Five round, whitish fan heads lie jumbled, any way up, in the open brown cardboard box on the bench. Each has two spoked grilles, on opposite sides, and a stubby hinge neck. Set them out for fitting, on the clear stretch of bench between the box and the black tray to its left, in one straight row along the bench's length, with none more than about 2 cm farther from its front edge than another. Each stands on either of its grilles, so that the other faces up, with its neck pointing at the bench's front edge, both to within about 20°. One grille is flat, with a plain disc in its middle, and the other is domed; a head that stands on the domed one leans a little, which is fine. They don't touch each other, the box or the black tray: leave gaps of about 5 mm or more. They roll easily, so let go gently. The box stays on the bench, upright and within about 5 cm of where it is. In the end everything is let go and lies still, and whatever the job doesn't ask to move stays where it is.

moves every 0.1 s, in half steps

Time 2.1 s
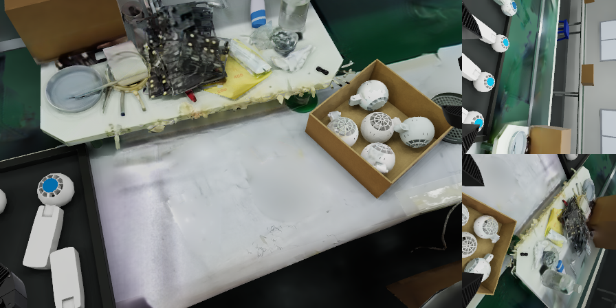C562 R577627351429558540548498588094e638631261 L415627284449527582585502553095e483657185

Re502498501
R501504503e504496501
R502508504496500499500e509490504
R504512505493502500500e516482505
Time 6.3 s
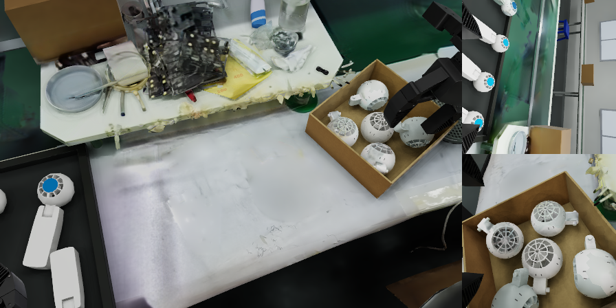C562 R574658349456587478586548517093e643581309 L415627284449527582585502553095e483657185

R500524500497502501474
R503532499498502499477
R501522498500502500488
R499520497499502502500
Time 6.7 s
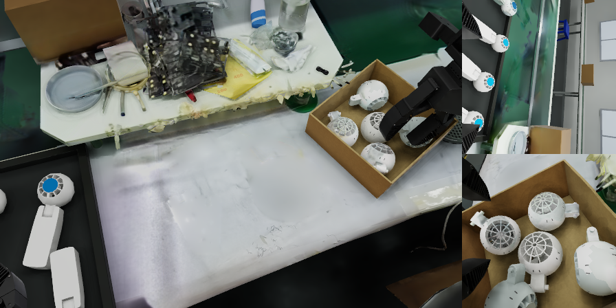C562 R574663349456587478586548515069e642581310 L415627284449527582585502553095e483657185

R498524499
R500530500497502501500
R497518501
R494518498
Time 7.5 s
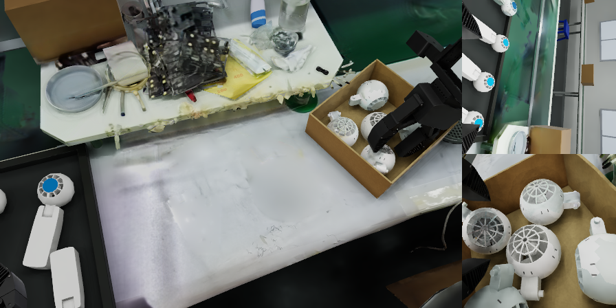C562 R571672348455586477586549513069e641583312 L415627284449527582585502553095e483657185

R488528490
R488528490
R491520492
R496514495
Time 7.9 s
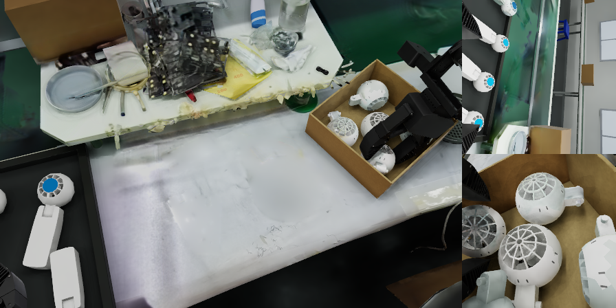C562 R568677346455586477586549513069e640583313 L415627284449527582585502553095e483657185

R498512496
R498508496500500500484
R499504497500500500484
R501502498500500500487
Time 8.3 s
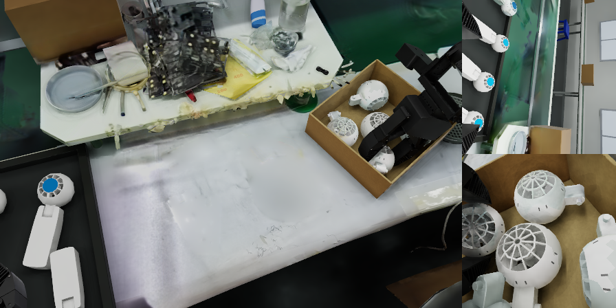C562 R568678346455586477586549513062e639583313 L415627284449527582585502553095e483657185

R501502498500500500491
R501502498500500500491
R501502498500500500491
R504490501
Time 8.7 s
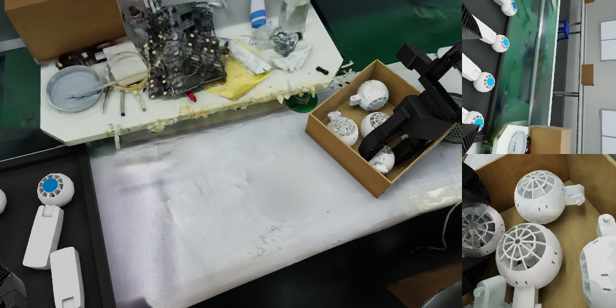C562 R568678346455586477586549514062e640583313 L415627284449527582585502553095e483657185

R506478502
R507468504
R503466509
R502464511
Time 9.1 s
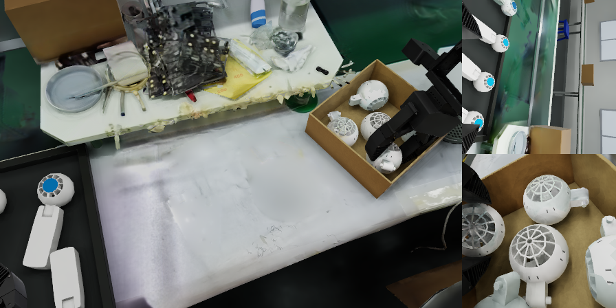C562 R570673345456586476587548513062e641583312 L415627284449527582585502553095e483657185

R502464511
R503464514
R501474513
R498474511
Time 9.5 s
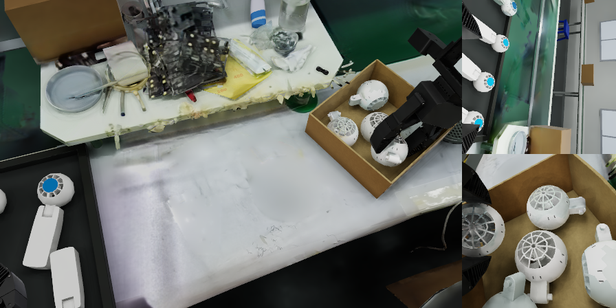C562 R571669346456586476587548513062e642582311 L415627284449527582585502553095e483657185

R498468506
R499464509
R498464506
R498464506
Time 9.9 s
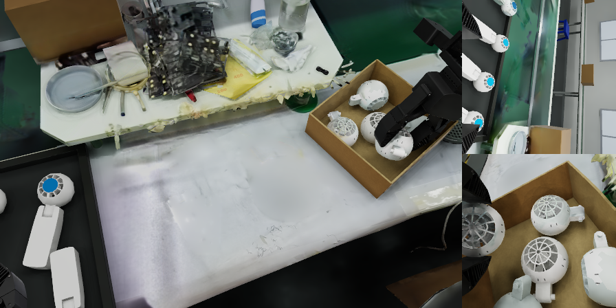C562 R571663346455586476587548513062e642581309 L415627284449527582585502553095e483657185

R498464506
R498464506
R499476504
R501478503
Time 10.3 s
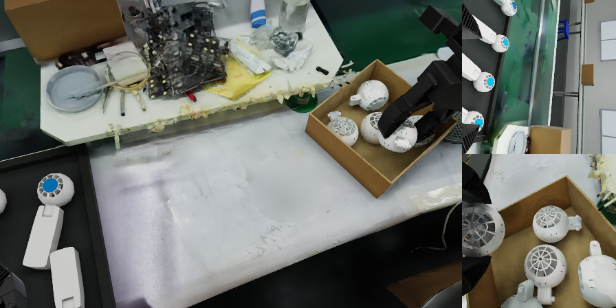C562 R571657347455586477586549513062e643580309 L415627284449527582585502553095e483657185

R502474501
R501468503
R501468503
R501468503
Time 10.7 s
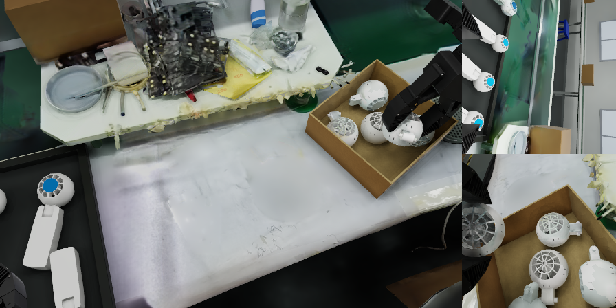C562 R571652347455586477586549513062e644579308 L415627284449527582585502553095e483657185

R499468502
R500468500e502478497
R502478501e499478497
R502490501
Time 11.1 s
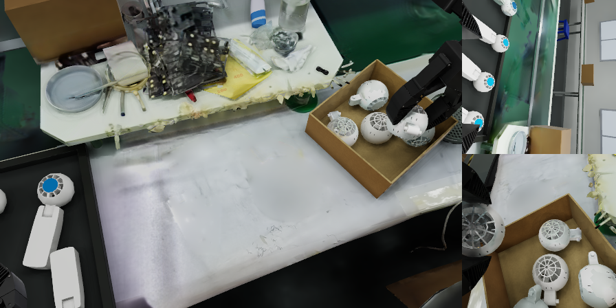C562 R571647347455586477586549513062e644577307 L415627284449527582585502553095e483657185

hold
R499496502
R501496503
R501496503
hold
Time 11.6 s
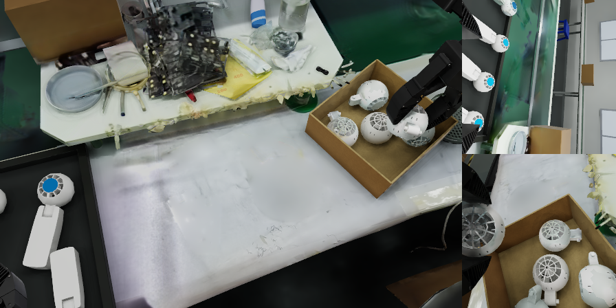C562 R571647347455586477586549514062e643577308 L415627284449527582585502553095e483657185

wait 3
R493504500e498502503
R472512503500498500490e490508515
R445522504500494500490e478516533
R414530503502488501490e463524550
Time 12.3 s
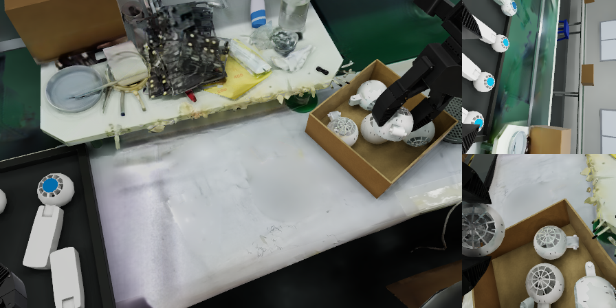C562 R564650348456586476586549515062e640579312 L415627284449527582585502553095e483657185

R389536501503486499490e448528561
R366538493504484501490e433530569
R350538485507480500490e419528573
R337536475510478499490e403524575
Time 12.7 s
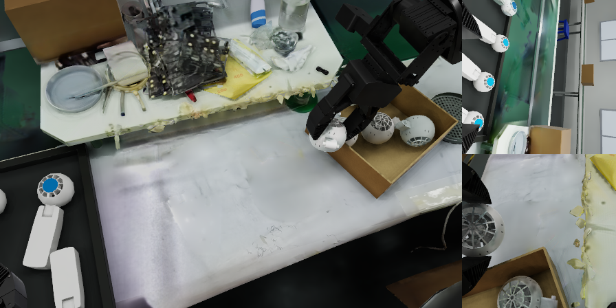C562 R537659347459588475584547527062e626584325 L415627284449527582585502553095e483657185

R329532462513476499490e388516572
R331526451516474498490e377506563
R333520441520472499490e368498555
R340514434524472499490e366488541
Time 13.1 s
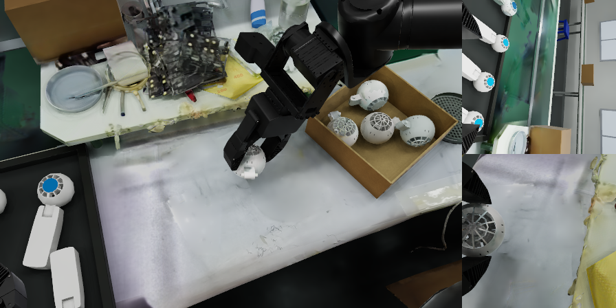C562 R502665336464591479578541546062e601586338 L415627284449527582585502553095e483657185

R350508426528474501490e364480528
R366504424529474503490e369474514
R381502422528474504490e374470503
R396500425528476504490e383468493
